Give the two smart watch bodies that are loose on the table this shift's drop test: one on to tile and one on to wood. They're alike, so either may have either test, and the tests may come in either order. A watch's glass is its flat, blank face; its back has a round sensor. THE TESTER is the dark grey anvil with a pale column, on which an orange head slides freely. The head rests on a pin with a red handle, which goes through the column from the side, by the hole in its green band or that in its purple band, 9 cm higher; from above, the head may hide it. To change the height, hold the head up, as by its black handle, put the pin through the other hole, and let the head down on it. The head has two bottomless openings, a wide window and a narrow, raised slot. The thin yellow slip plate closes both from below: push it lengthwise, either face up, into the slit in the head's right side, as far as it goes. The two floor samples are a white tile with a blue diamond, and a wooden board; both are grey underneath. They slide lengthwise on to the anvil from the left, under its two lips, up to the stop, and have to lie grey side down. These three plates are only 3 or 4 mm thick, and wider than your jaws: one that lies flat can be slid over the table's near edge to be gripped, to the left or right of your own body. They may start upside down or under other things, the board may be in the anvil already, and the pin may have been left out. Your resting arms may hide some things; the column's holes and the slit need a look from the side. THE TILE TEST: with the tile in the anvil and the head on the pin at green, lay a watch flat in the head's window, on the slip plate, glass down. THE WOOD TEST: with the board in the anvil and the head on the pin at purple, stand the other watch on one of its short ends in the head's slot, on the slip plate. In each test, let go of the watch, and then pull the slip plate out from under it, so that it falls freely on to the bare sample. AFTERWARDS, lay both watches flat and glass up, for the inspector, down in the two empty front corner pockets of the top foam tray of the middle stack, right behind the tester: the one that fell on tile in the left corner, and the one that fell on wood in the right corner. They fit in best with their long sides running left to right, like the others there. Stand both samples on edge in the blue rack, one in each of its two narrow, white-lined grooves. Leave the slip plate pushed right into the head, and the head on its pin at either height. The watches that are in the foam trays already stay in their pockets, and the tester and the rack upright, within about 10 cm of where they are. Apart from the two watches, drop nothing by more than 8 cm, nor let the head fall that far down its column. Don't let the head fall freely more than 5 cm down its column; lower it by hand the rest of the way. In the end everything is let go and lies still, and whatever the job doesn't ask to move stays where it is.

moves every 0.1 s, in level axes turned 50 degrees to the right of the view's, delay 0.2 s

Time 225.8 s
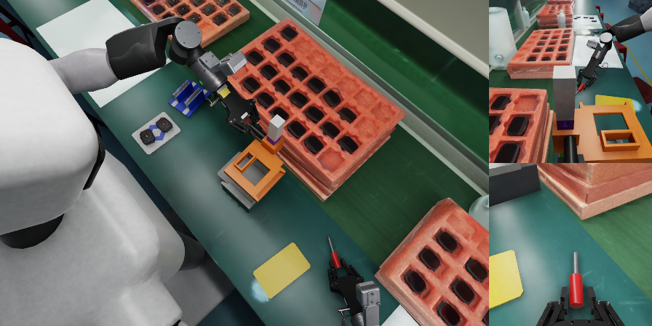C558 R599647311426551543549499587017e630567221 L504595316586551511512500401018e406578240

R500501499500500500484 L501464501
R501501499500500500484 L501464501e494486512
Re502496502 L501469501e494486511
Re503495503 L501476501
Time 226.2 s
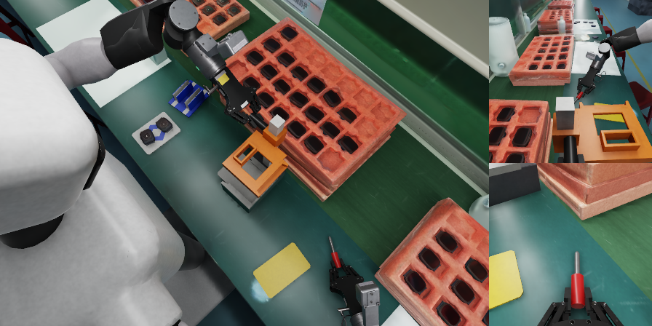C558 R599647311425551543549499587017e630567221 L504582316586550510512499401018e405575244

L501486501
L500492501
L500495501
L500496501
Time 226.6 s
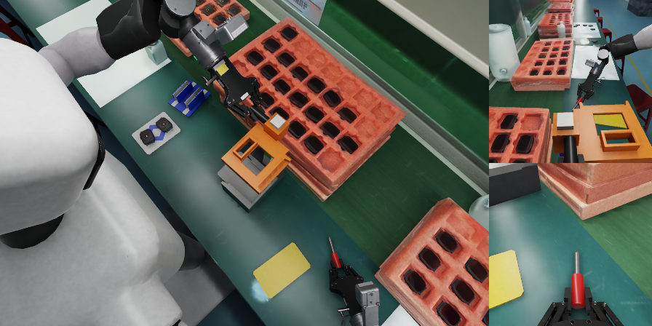C558 R599647311425551543549499587017e631566222 L504577316586551510512500401018e403572246

L501496501
L501496501
L500496501
L500497501
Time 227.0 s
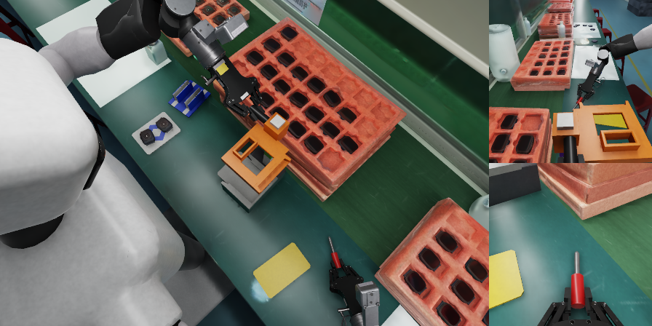C558 R599647311425551543549499587017e631566222 L504576316586551510512500401018e403572246

R498489501 L501497501
R496479501 L501496501
R480467504503493501490 L500496501
R466463505505488501490 L500497501
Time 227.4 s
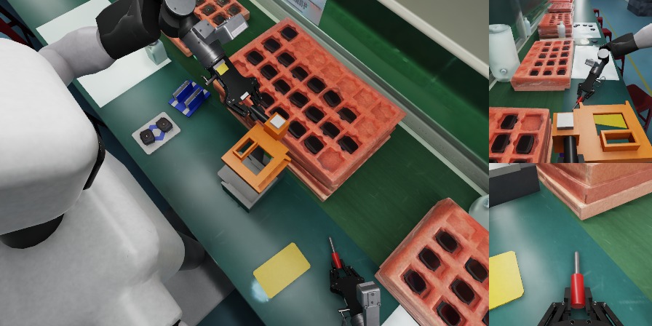C558 R599643312426551543550499587017e632563222 L504576316586551510512500401018e403572246

R457458509506486501490 L501497501
R455456510507486501490 L501497501
R454455511507485502490 L500497501
R454455510507485502490 L500497501
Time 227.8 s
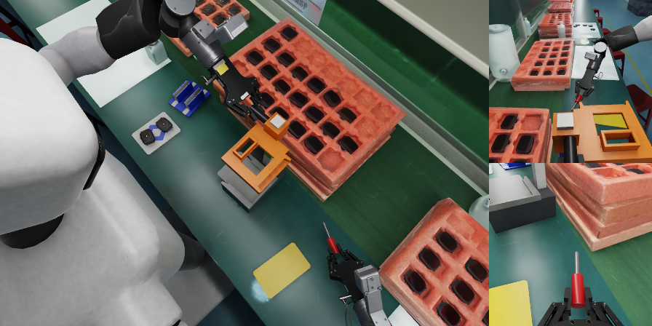C558 R585629314419548533534494594017e634558224 L504576316586551510512500401018e403572246

R453454512508486502490 L501497501
R453455511508485502490 L501497501
R453454511508485502490 L500497501
R453453512508486503490 L500497501
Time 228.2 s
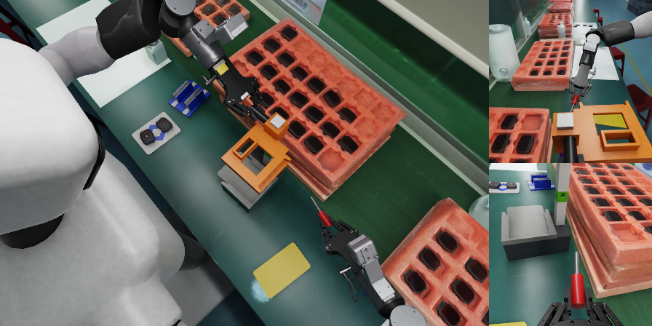C558 R568613317413545519514486598017e633560229 L504576316586551510512500401018e403572246

R452453511508486503490 L501497501
R453454511508485502490 L501497501
R459461509507488502490e490502533 L500497501
R464468508506491502490e493496527 L500497501
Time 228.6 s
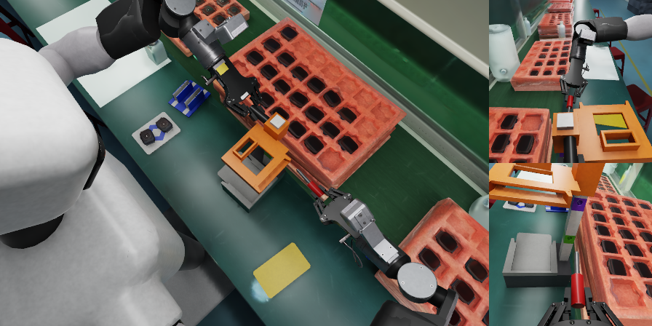C558 R550598320410543505495479598017e629565239 L504576316586551510512500401018e403572246

R473482502503495501490 L501497501
R477490499502498501490 L501497501
R487497497 L501497501
R494497497e502496502 L501497501
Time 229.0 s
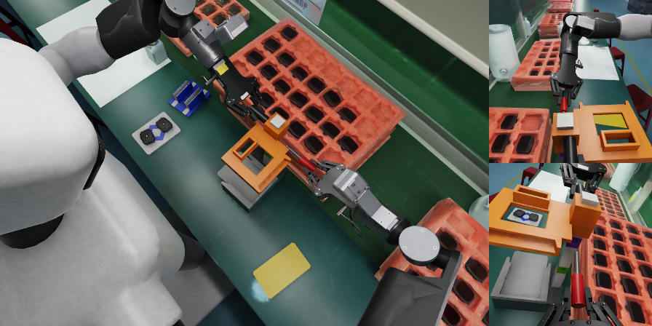C558 R539590323409541501490474596017e626566247 L504576316586551510512500401018e403572246

R498498499e502495502 L500497501
R499497499 L501497501
R498497499 L501497501
R498497499 L500497501
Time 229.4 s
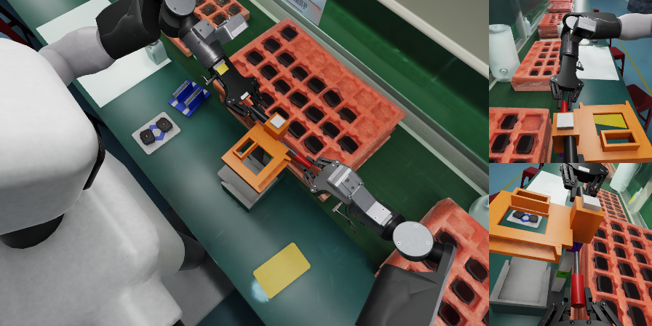C558 R538590322409541501489474596017e627565247 L504576316586551510512500401018e403572246

R498498499 L501497501
L501497501
L501497501
L501497501
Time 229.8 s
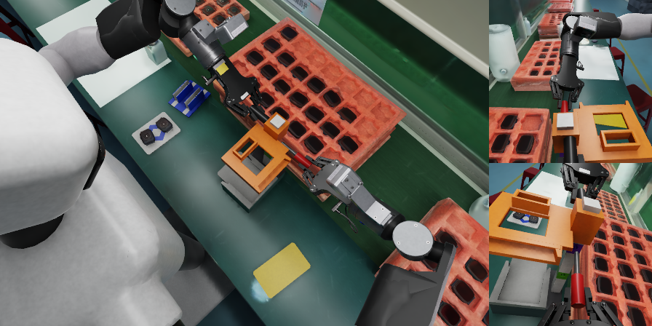C558 R537589322409540501489473596017e627565247 L504576316586551510512500401018e403572246

L501497501
R499500500 L501497501
R497499499500499499490 L500497501
R497499498 L500497501
R496500498e504491503 L501497501
R496502499e504489503 L501497501
R498502499 L501497501
R499500500 L501497501
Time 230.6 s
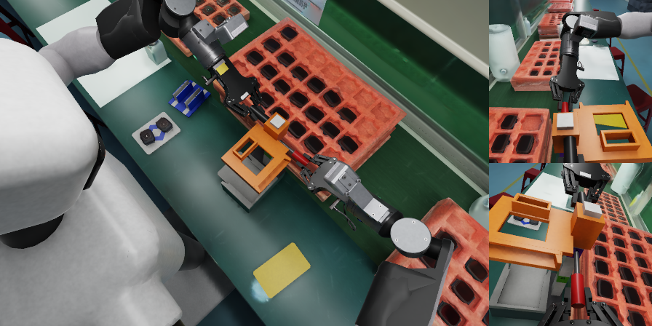C558 R536589321409541500488474596017e627564248 L504576316586551510512500401018e403572246

R498500500 L501497501
R497501499 L501497501
R495501499e503493502 L501497501
R497501499e503491503 L500497501
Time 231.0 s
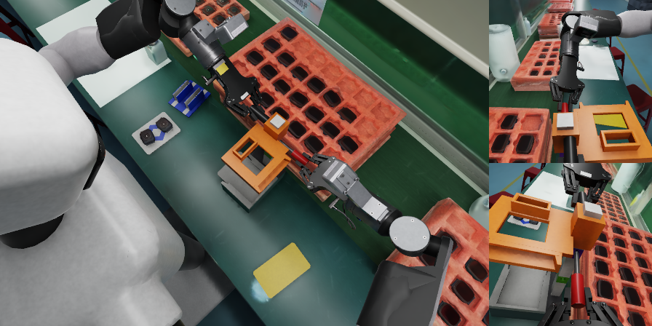C558 R535589321409541500488473596017e628562249 L504576316586551510512500401018e403572246

R498500500 L500497501
R497500500 L501497501
R496500500 L501497501
R497500500 L501497501
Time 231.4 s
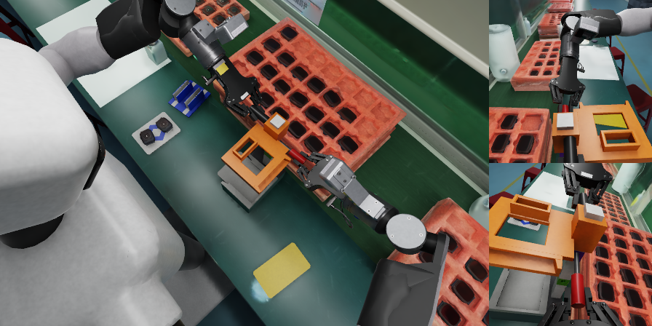C558 R534589321409541500488474596017e628561249 L504576316586551510512500401018e403572246

L501497501
L501497501
L501497501
L501497501
L501497501
L501497501
L501497501
R494500499 L501497501
R488500498 L501497501
R486500498 L501497501
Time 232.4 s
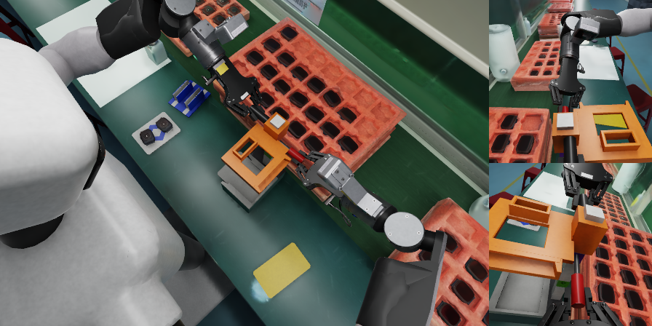C558 R532589321409541500488474596017e628561250 L504576316586551511512500401018e403572246

R486500498 L501497501
R492500499500500500516 L501497501
R497500500500500500516 L500497501
R500500500500500500514 L501497501
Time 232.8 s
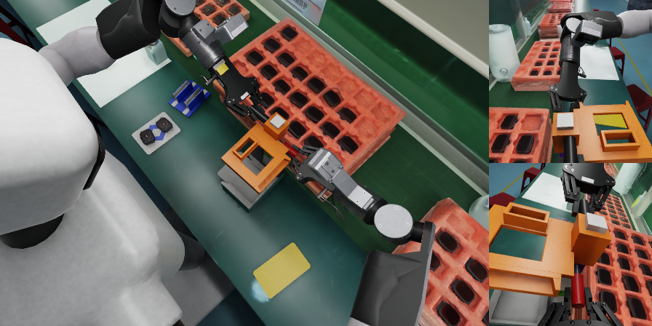C558 R527589320409541500488474596018e627562251 L504576316586551511512500401018e403572246

L501497501
L501497501
L501497501
L500497501
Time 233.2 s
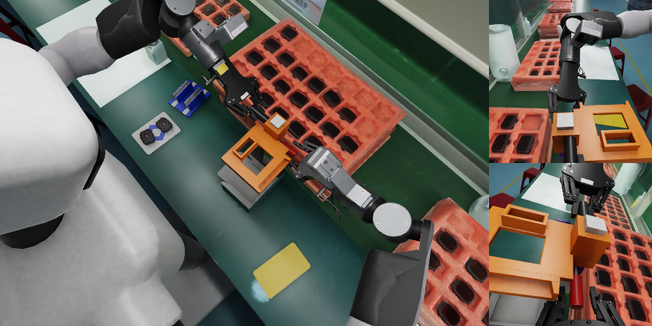C558 R527589320409541500488473596032e627562251 L504576316586551511512500401018e403572246

R512501501 L501497501
R524501502 L501497501
R528501505 L501497501
R525501505 L501497501
R514501503e504491499 L501497501
R506501502e503493500 L501497501
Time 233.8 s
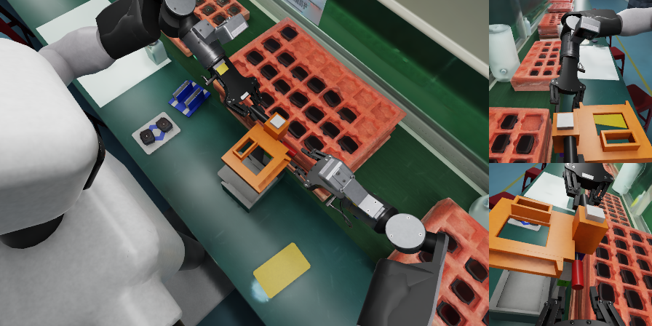C558 R536589321409541499487473596032e628560249 L504576316586551511512500401018e403572246

L500497501
L501497501
L501497501
L500497501
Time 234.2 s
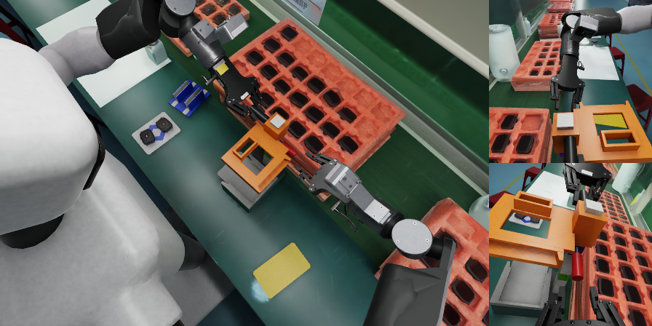C558 R537589321409541500488474596032e629558249 L504576316586551511512500401018e403573246

L501497501
L501497501
L501501501
L501505501
L500507501
L500506501
L500503501500500499517
L501501501500500499517
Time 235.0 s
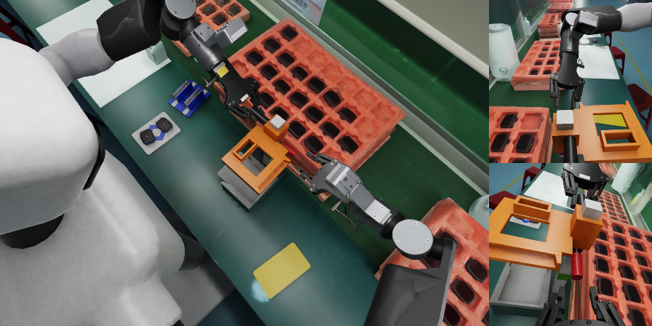C558 R537589321409541500488474596032e629558249 L504579316586550511512501401018e403573246

L501500500500500500515e497496500
Le497496500
hold
hold
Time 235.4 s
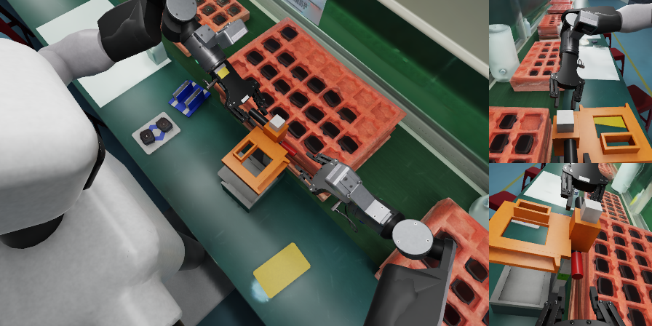C558 R537589321409541500488474596032e629558249 L504579316586550510512500401034e403573245

hold
L488493499
L477486497
L474485499
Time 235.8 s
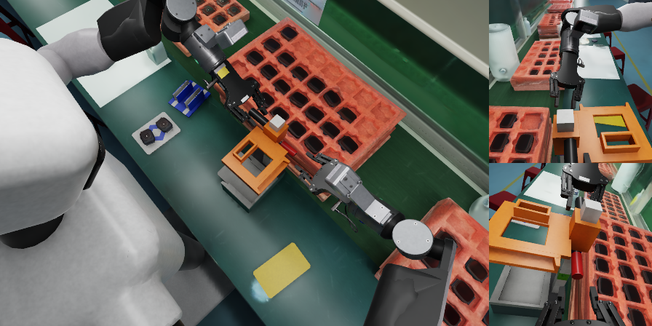C558 R537589321409541500488474596032e629558249 L503578315586550510511500401034e402571245

L477488499
L487494499
L495499501e494492497
Le496494499
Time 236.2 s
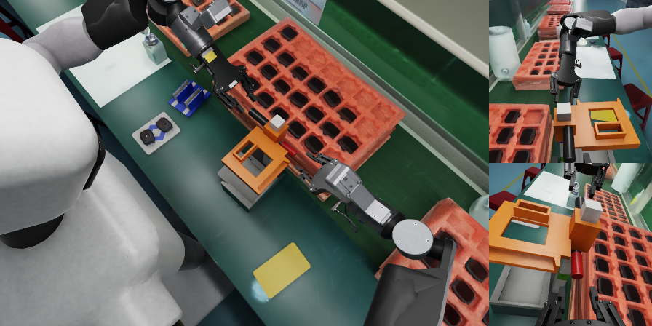C558 R537589321409541500488474596032e629558249 L495573315586550511512501401034e398567242

hold
hold
hold
L494508501506500502490
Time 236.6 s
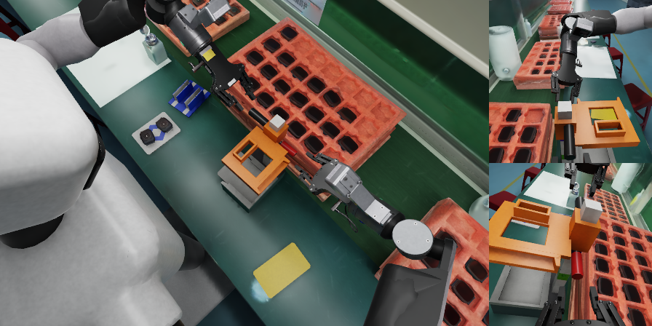C558 R537589321409541500488474596032e629558249 L495573315586550510512501401034e397566241

L490517501511501503490
L483530498517502506493
L479538498522502507500
L476544495524502508500
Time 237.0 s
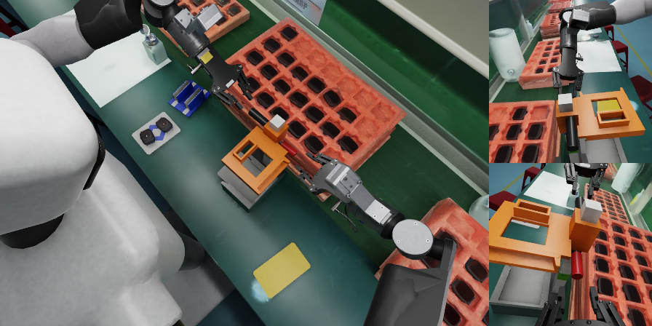C558 R537589321409541500488474596032e629558249 L491579316584551518510518402025e394564235

L476547494525502509500
L480547490524502508500
L484546487524502506500
L491545481524503504500
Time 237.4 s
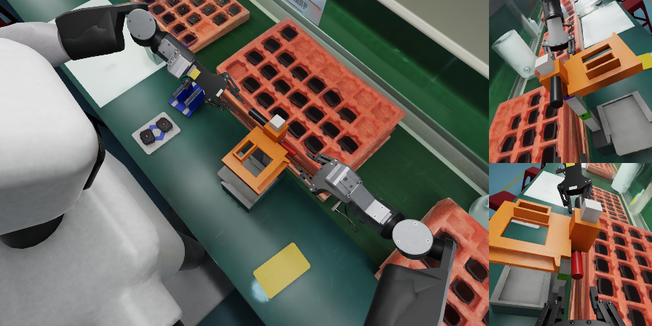C558 R537589321409541500488474596032e629558249 L482595316579550537503556417025e390558222

L496545477524503503500
L504544471523504501500
L511543467523504499500e518534471
L518540463524504497500e526543468
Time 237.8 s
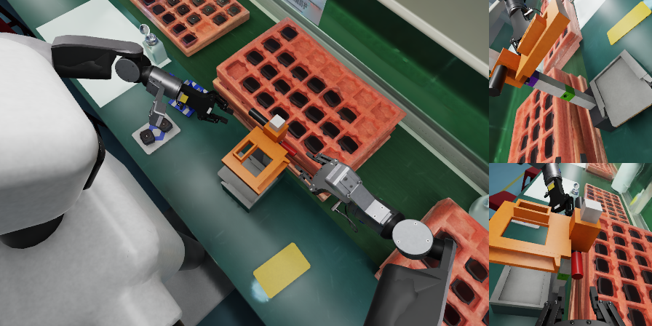C558 R537589321409541500488474596032e629558249 L480611309578536550496584446025e391558212

L522538462524504495500
L524536461523505495500
L523535463523504495500
L520526477516503496500
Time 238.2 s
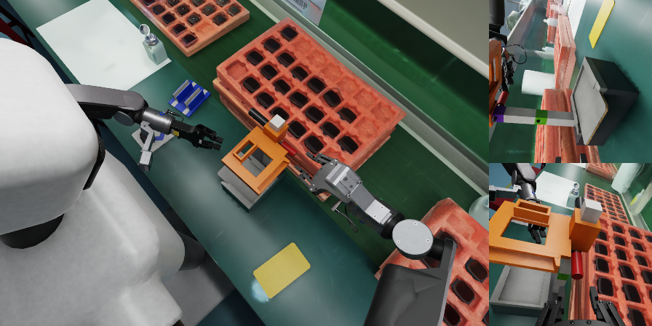C558 R537589321409541500488474596032e629558249 L488625294584513553496598483025e400572203

L519517490508502498500
L518506504505500499500
L519503508
L517500510
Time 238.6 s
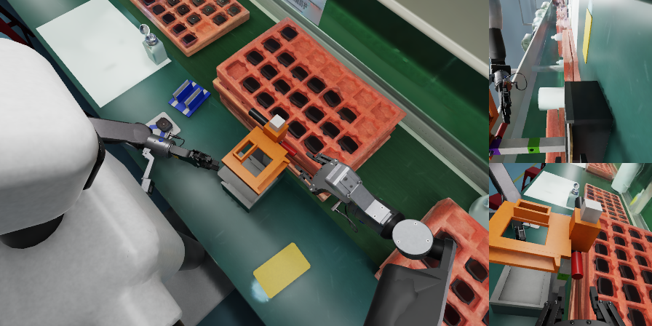C558 R537589321409541500488474596032e629558249 L496633288586501552499600500025e409582201

L516499509
L509499505501500500476
L504500502501501500476
L501501500500500500487
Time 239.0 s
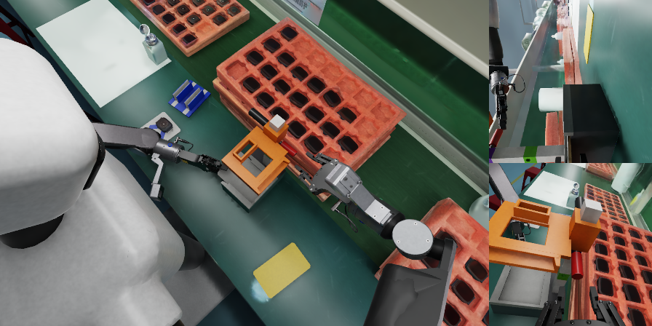C558 R537589321409541500488474596032e629558249 L502633291585500552499600501014e412586202

L500501500
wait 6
R502511494506498500492 L494500499
R505522489512497500492 L488500498
R509540478518495499495 L477500497
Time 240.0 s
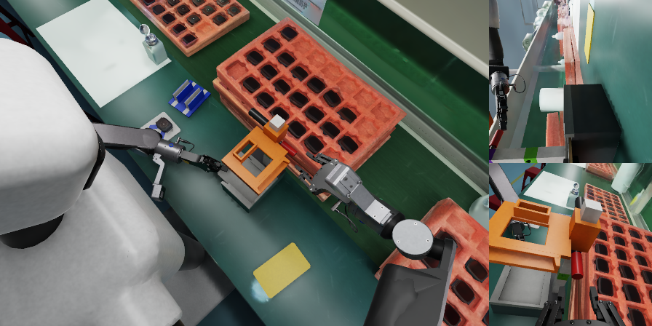C558 R537590321409541501487469594030e630558247 L501633291585500552500600501004e412585203

R511550471524493499500 L469500497
R505550465524492501500 L463500496
R498543463523491502500 L461500496
R485529461523489505500 L460500496
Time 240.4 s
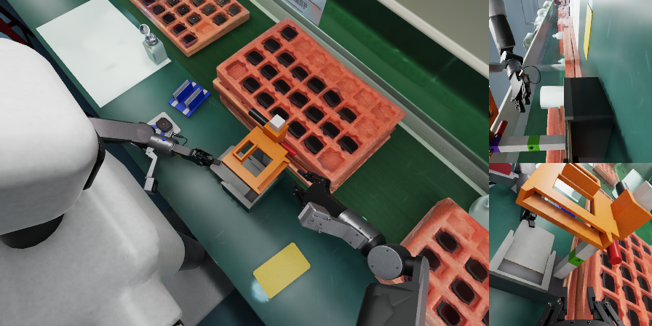C558 R541606313408539508480439576025e632558240 L490633290586500552500600500004e407581203

R475517461523488507500 L460500497
R461505460522487510500 L471491492499503498497
R453496460521487512500e482539481 L483482488497505495497
R451490463520487512500e478541482 L498468481494508491497
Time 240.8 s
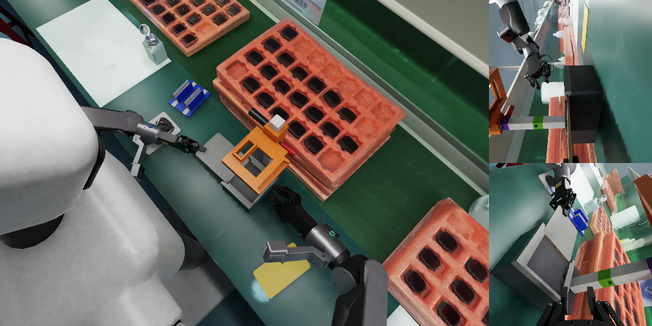C558 R532615298405530504475415545025e630565233 L476632287586500550501600499004e402575203

R453488466519488512500 L508458476493511488497
R464489475514491509500 L509464479495510490497
R475491484509494507500 L506476486496506494497
R488495493504497503500e499501504 L503488494498503497497
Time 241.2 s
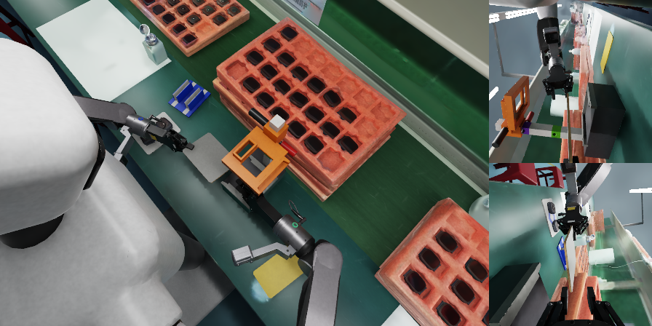C558 R515612285402517493482403517025e623577229 L477619279591492540513599489004e397568203

R495497498e504495506 L501494498
L500497501
L500497501
L500497501
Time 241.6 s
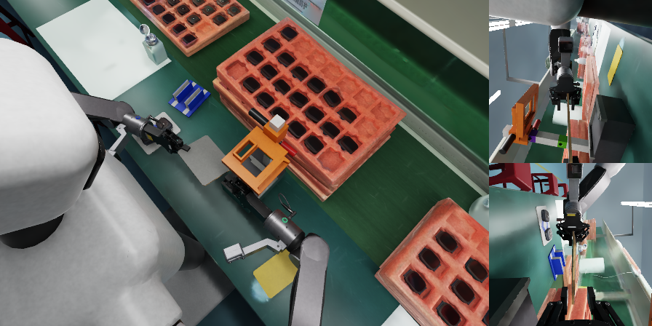C558 R512611283401515491484402513025e622579229 L478617277592491538515598486004e395566204

L500497501
L500497501
L500498501
hold
hold
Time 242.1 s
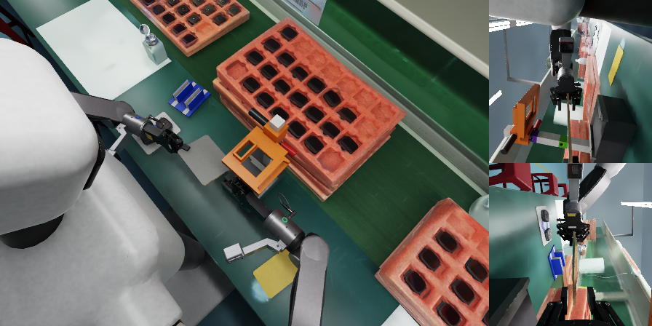C558 R512611283401515491484402513025e621579229 L478616277592490537515598487004e395566204

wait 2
R492501500
R485503500
R481502498
R482502499e497501512
R484501498e499499513
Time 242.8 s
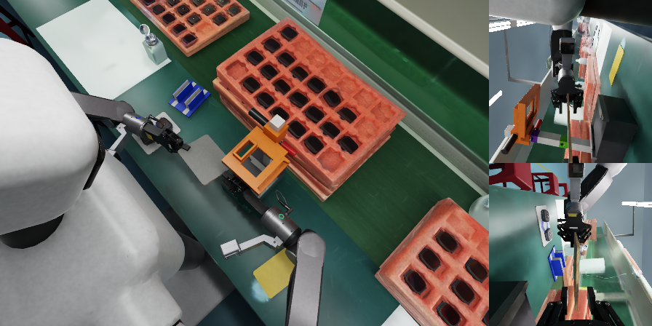C558 R508612283402515492484402513025e620581230 L478616277592490537516598487004e395566204

R487502498
R492501499500499500475
R496499500500500501475
R500501501500500500487
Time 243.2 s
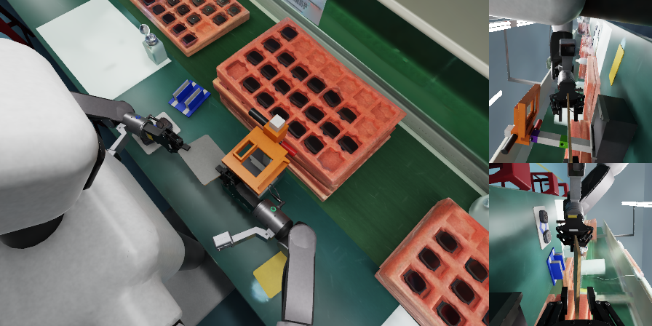C558 R502612283401514491484402513014e619581233 L478616277592490537516598487004e395566204

hold
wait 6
L500500500500500500519
L500500500500500500519
L500500500500500500515
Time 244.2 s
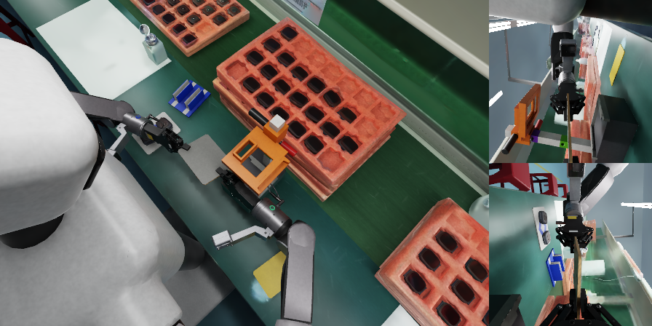C558 R502613283401515491484402513004e619582233 L478616277592490537515598487006e395566204

hold
hold
hold
hold
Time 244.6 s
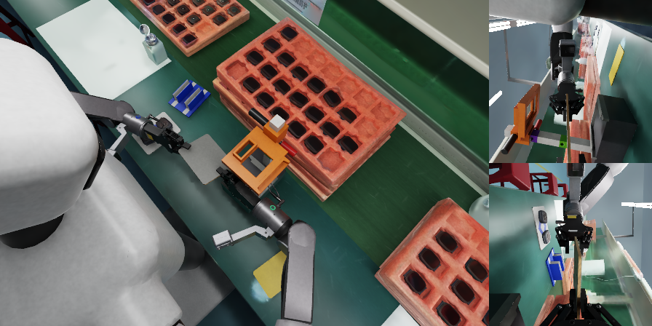C558 R503612283401515491484402513004e618582233 L478616277592490537515598487021e395565204

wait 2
L487501494
L474503489
L471506489
Re505494506 L475505491
R500500498493501501497e506492507 L486502495501500501500
R502500498487502502497 L496501498503500502500
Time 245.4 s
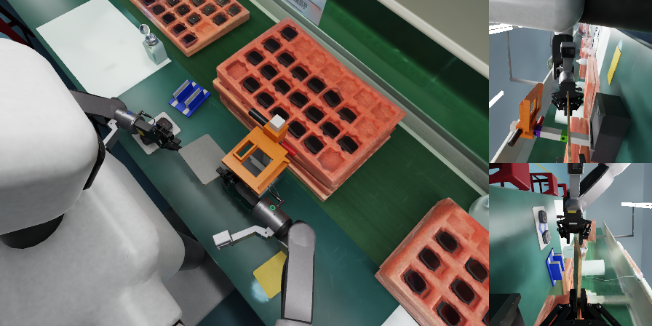C558 R502612283401514491485402513004e619582234 L468617273592490537516598487021e393562204

R503503497480503503497 L501498500505501502500
R504504496474504504497 L502497500506502502500
R504505495472504504497 L502496501507502502500
R504505494471504504497 L502496501507501503500
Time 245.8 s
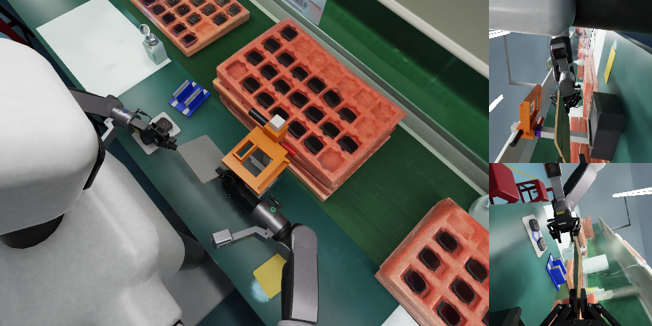C558 R503612282400506493492409541004e620580235 L467617272593491535513599492021e393561204

R504506494470504503497 L502496501507501503500
R504506494470503503497 L503496500507502503500e501501497
R504505494471503504497 L503496500507502503500e502502497
R504506494471504504497 L502495500507501502500
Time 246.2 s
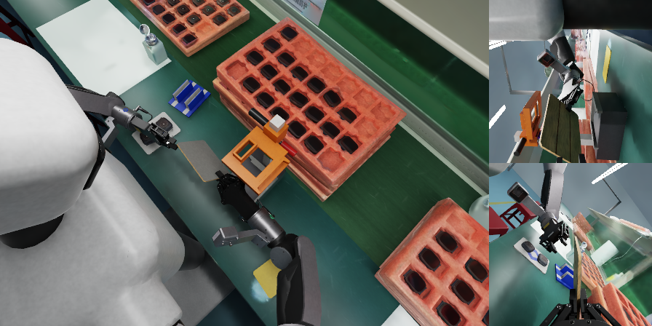C558 R504612280400496498501435576004e622578235 L468616272594492532508600502021e393561205

R503506494470503504497 L502496500507502502500
R503505493470502504497 L503497500506502502500
R503505494470501504497 L503496501507501503500
R503504493470501504497e502499493 L502496500507502503500
